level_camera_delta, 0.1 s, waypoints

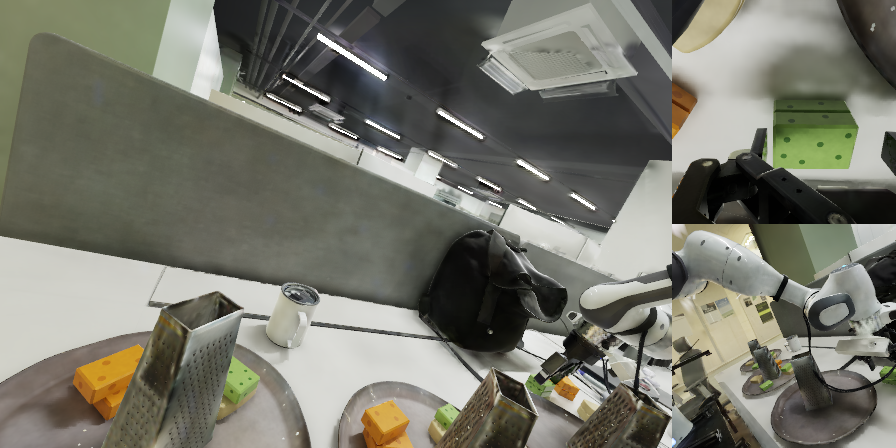R 739 306 654, -11 98 17, -90 -2 -44, 86. Camera 346, 6 16 99, 93 -36 0

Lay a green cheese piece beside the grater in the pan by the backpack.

R504508510503501499499
